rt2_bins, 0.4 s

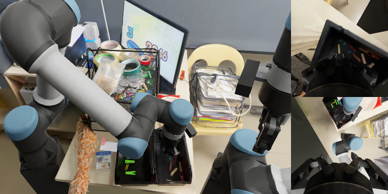R -128 -327 409, 0 -8 -100, 91 -41 3, 85. L 53 -127 49, 16 11 -98, -80 -56 -20, 16. Camera -448 -87 794, 73 6 -68, 10 -99 2

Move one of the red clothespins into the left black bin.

0 128 128 128 128 128 128 0 119 106 131 108 147 58 207
